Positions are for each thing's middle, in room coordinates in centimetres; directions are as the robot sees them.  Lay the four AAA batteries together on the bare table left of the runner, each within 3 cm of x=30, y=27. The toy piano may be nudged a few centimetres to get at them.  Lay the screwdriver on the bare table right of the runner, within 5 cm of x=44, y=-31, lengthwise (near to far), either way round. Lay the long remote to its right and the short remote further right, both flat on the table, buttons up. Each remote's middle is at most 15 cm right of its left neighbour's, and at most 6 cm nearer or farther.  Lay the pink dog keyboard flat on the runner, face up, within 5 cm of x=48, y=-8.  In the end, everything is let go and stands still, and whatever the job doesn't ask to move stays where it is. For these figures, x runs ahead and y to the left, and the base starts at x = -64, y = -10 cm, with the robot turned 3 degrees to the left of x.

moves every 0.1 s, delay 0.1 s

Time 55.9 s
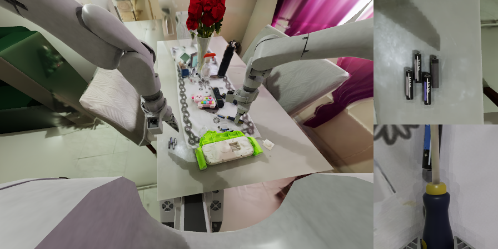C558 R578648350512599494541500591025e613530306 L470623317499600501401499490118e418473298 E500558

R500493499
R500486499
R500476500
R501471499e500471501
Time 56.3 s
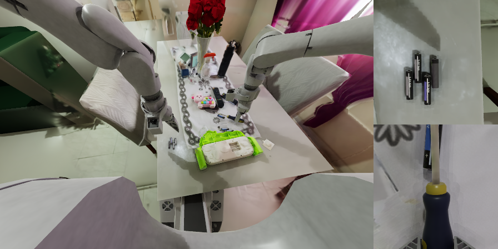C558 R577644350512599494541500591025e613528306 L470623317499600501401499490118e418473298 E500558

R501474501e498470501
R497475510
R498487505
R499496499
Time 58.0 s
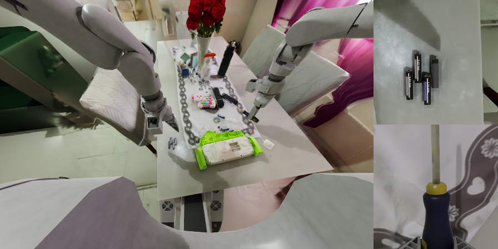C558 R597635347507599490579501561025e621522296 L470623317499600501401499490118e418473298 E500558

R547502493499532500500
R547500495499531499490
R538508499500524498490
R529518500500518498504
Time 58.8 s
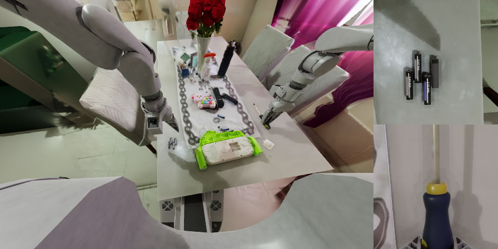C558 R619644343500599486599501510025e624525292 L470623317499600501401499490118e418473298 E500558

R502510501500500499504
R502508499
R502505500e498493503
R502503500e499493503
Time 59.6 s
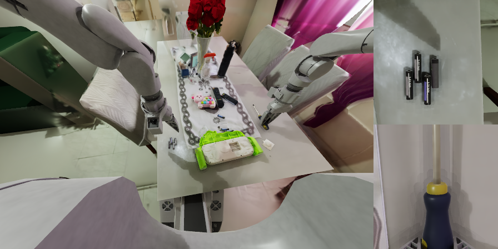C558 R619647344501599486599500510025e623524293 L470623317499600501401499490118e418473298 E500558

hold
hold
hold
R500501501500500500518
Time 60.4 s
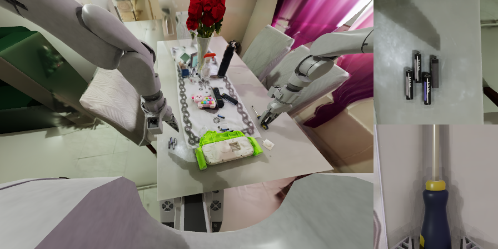C558 R619647344501599487599500510041e623524293 L470623317499600501401499490118e418473298 E500558

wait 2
R500491500
R500481500
R499466502500499501500
R497455505501498501500
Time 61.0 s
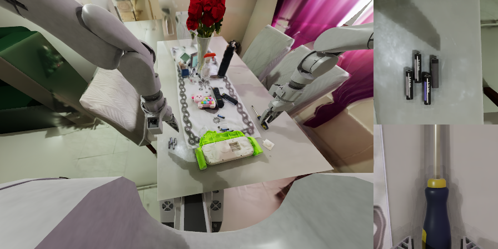C558 R619642345501599487599501510041e623522292 L470623317499600501401499490118e418473298 E500558

R486458525506490503523e497474501
R475465543510484506523e495475505
R467474556513480507513
R465483557513479506500
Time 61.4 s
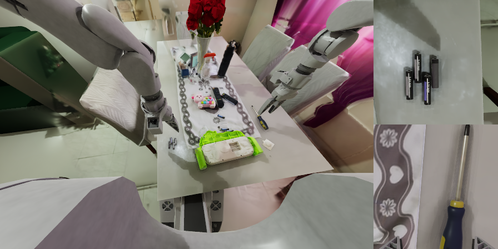C558 R610627358495600497595506529063e622514293 L470623317499600501401499490118e418473298 E500558

R462487556514478506500
R463489555514478505500
R466490549513481504500
R470492543512483503500
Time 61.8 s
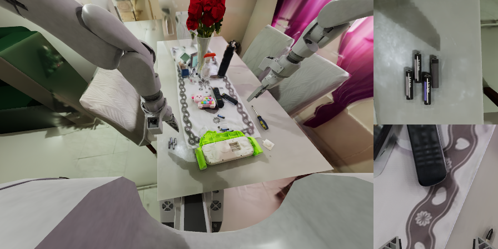C558 R595622380485598513583505556063e620512296 L470623317499600501401499490118e418473298 E500558

R478495531509487502500
R484497522506491501500
R493499511503495500500
R499500504
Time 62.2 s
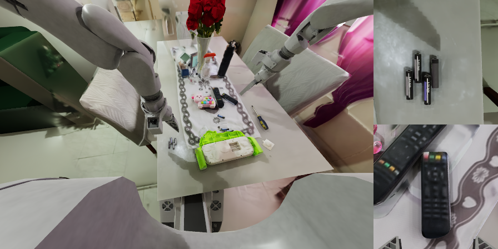C558 R589620389481596520575501567063e619512297 L470623317499600501401499490118e418473298 E500558

hold
hold
hold
hold
hold
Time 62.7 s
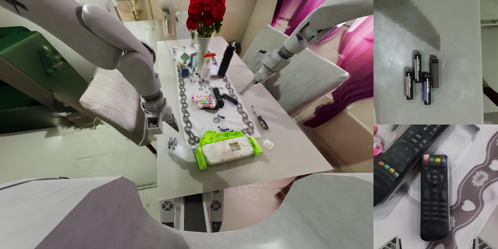C558 R589620389481596520574501567063e619512298 L470623317499600501401499490118e418473298 E500558

hold
R494506506
R489513512
R479525519
R473533524
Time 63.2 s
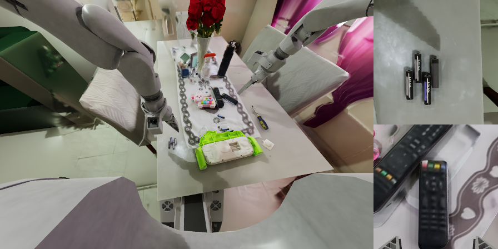C558 R586623393481596521574500568063e616514301 L470623317499600501400499490118e418473298 E500558

R478540517
R486544510
R493540503
R496535499
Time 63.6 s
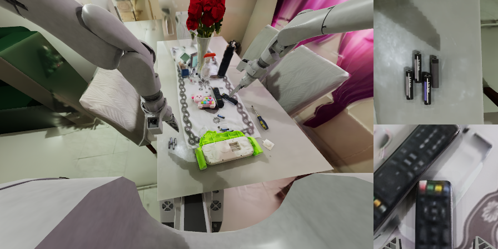C558 R578639400481596521573500568063e609523310 L470623317499600501401499490118e418473298 E500558

R498526498e499520501
R498519499e499517501
R505515496
R504509498
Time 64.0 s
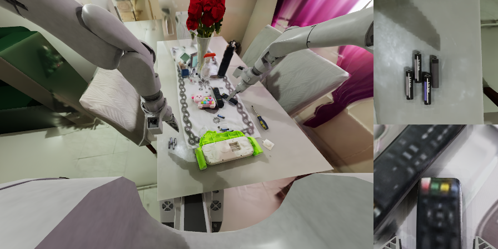C558 R577647400480596520573501568063e608528311 L470623317499600501401499490118e418473298 E500558

R501503501500500500472
R501501501500499500472
R500500501500499500487
R500500500500500499493
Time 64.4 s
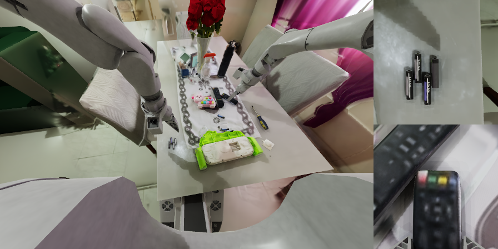C558 R578648400480596520573501568042e608529311 L470623317499600501401499490118e418473298 E500558

R501501499500500499493
R501501499500500500493
R500487499
R500474500
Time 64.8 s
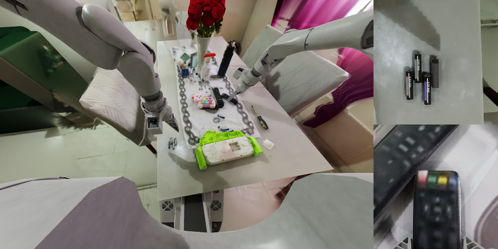C558 R577647399480596520573501568042e608528311 L470623317499600501401499490118e418473298 E500558

R501468501
R502468501
R503480501
R503492501
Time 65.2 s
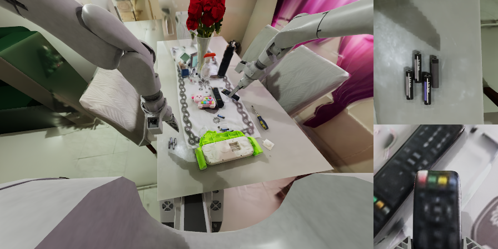C558 R577637400480596520573501568042e609524310 L470623317499600501401499490118e418473298 E500558

R503500499
R503500499
R503500500
R503500500
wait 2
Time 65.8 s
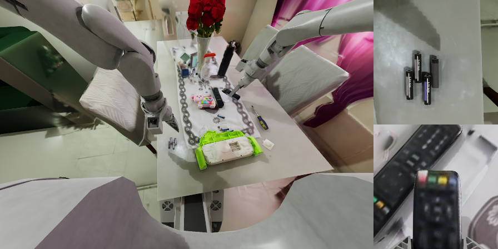C558 R577636400480596520573501568042e609523309 L470623317499600501401499490118e418473298 E500558

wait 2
R510500496500503500490
R520500492500505500490
R535499484499509500504
R545498480499512500500
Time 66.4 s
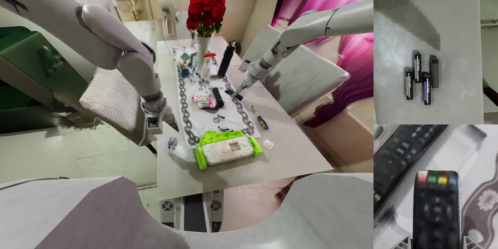C558 R586636396483596521577500564042e614522305 L470623317499600501401499490118e418473298 E500558

R556498476500515500490
R560498474500516500490
R562497473500517501490e524512463
R562496474501517501504e521515463
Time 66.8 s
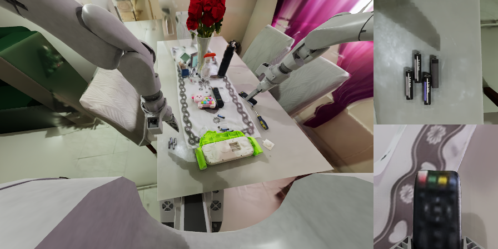C558 R607635388487597523587500549042e621523295 L470623317499600501401499490118e418473298 E500558

R566501470500517501500
R565501471500516501490
R564498474501516500490
R562498474501516500504
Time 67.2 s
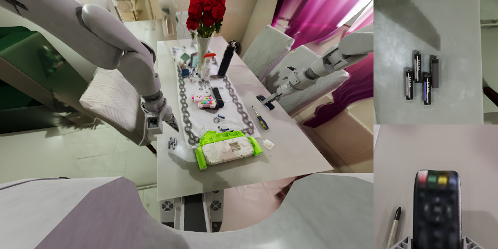C558 R632635377492596525596500528042e628527282 L470623317499600501401499490118e418473298 E500558

R552506479501513501500
R541514483501511501490
R523522490501506500490
R509527494
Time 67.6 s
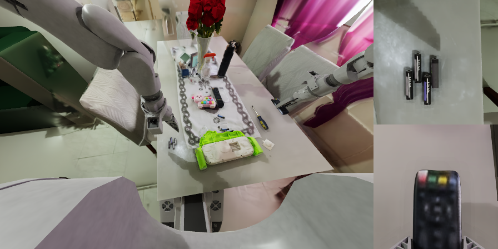C558 R652638370497596528599500512042e630530276 L470623317499600501401499490118e418473298 E500558

R501524498500501500504
R500519499
R499512500500500500490
R499508500
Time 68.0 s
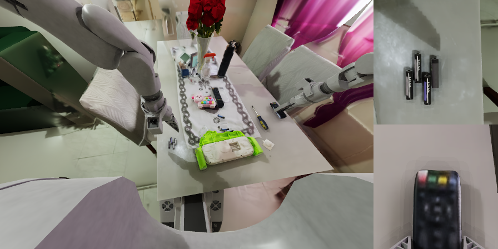C558 R653646369497596528599500511042e630532276 L470623317499600501401499490118e418473298 E500558

R499504500
R499502500500500501504
hold
R499502501500500500490
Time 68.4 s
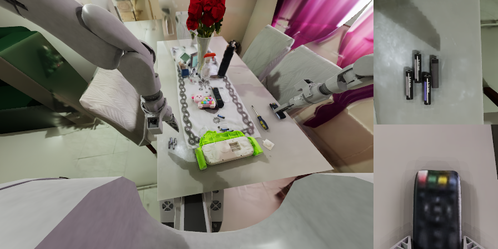C558 R653647369497596528599500511042e630533276 L470623317499600501401499490118e418473298 E500558

R499502501
R499502501
R498501501500500501504
hold
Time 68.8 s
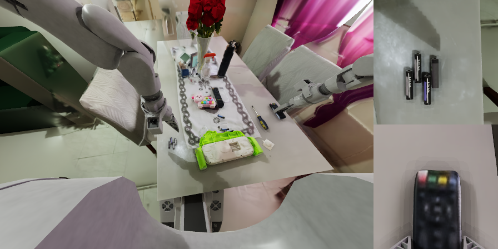C558 R653647369497596527599500511042e630533277 L470623317499600501401499490118e418473298 E500558

R500500500500500500490
hold
R500500500500500500516
R500500500500500500516
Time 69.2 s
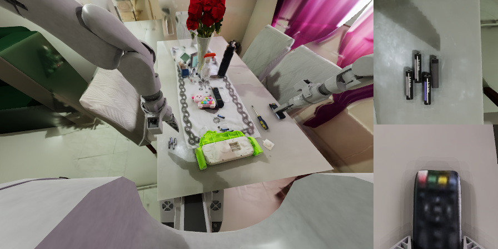C558 R653647369497596527599500511043e630533277 L470623317499600501401499490118e418473298 E500558

R500500501500500500513
hold
hold
hold
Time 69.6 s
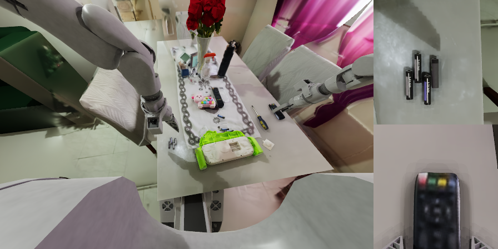C558 R653647369497596527599500511056e630533277 L470623317499600501401499490118e418473298 E500558

hold
R500490500
R500481500
R497465501
R494454502
R471458511501501500506
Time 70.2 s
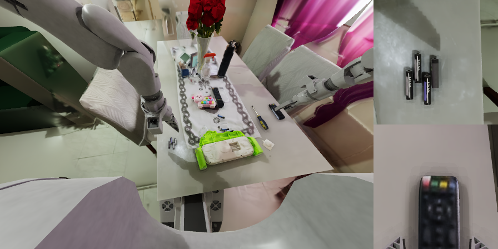C558 R652639368497596526599500511056e630531276 L470623317499600501401499490118e418473298 E500558

R451467519500501500506
R437480519
R435488519499500499500
R434493517
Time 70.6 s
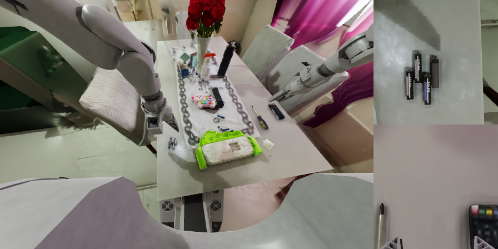C558 R632627375497596527600501509061e629526279 L470623317499600501401499490118e418473298 E500558

R435495517497499499500
R435495519
R435494521499500499500
R434494520499500499500
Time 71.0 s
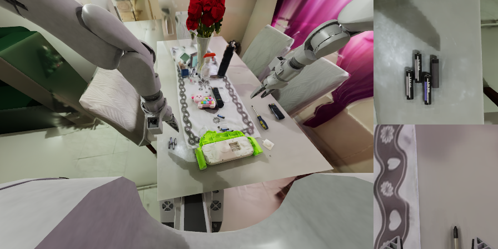C558 R602625382497597524600502507061e624522291 L470623317499600501401499490118e418473298 E500558

R433494521499500498500
R433494521499499499500
R433494521499499499500e468499538
R440495519e468502535
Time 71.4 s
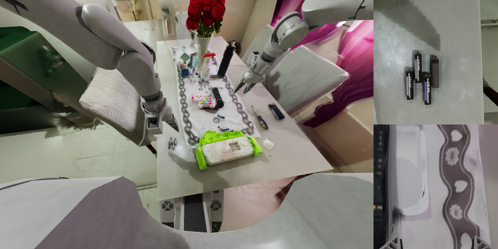C558 R578622389497597523600501506061e615518303 L470623317499600501401499490118e418473298 E500558

R447500513498500499500
R460498512
R472498510
R486499505
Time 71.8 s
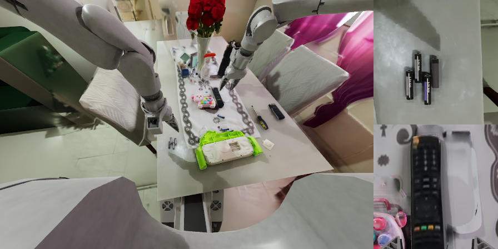C558 R559621394498598521600501506061e605518313 L470623317499600501401499490118e418473298 E500558

R495499502
hold
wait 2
R499506508
R498513514
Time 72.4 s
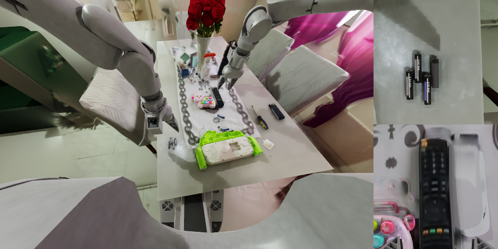C558 R557621396498598522600501505061e600520316 L470623317499600501401499490118e418473298 E500558

R497525523499498499500
R496533529499497499500
R496541520499497499500
R497544510
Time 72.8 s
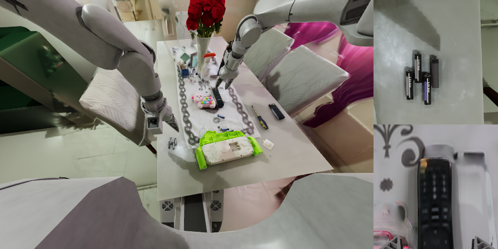C558 R556630406498598522600500507061e593525320 L470623317499600501401499490118e418473298 E500558

R498538502
R499532499
R501524499
R502519499
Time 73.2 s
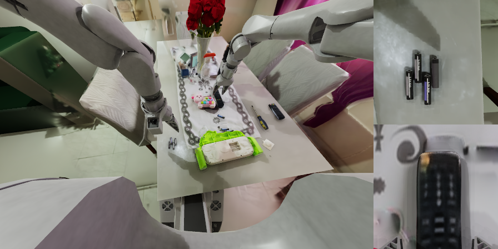C558 R555643408498598521600501508061e587534323 L470623317499600501401499490118e418473298 E500558

R502512499
R502508500e499509499
R503504500500499500477e500507499
R504504497499499500477
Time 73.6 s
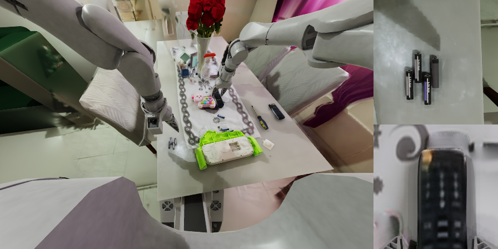C558 R554647408498598521600501508055e586537322 L470623317499600501401499490118e418473298 E500558

R503502498500500500490
R502501498500500499494
R501501498500500499494
R501501499499499499494
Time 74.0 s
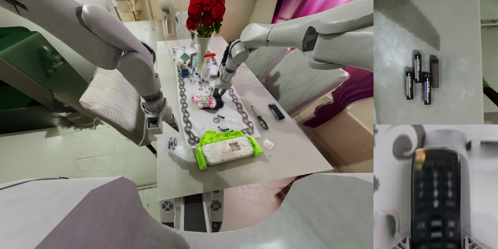C558 R555647408498598522600501508045e586538322 L470623317499600501401499490118e418473298 E500558

R501494499499499500504
R501487498
R502476500
R501469501
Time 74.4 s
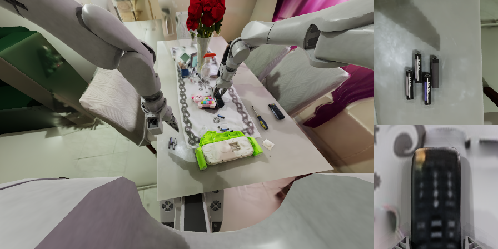C558 R555645407498598521600500509045e587536322 L470623317499600501401499490118e418473298 E500558

R500471503
R499477502
R499486502
R499493501
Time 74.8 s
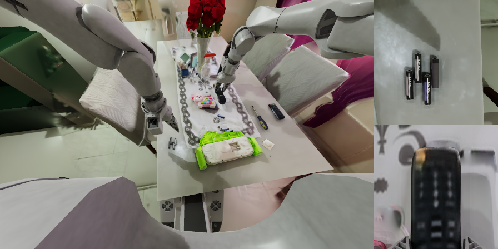C558 R555636407498598521600500509045e588532322 L470623317499600501401499490118e418473298 E500558

R499497501
R499497501
R499497502
R499497502
R499498501
hold
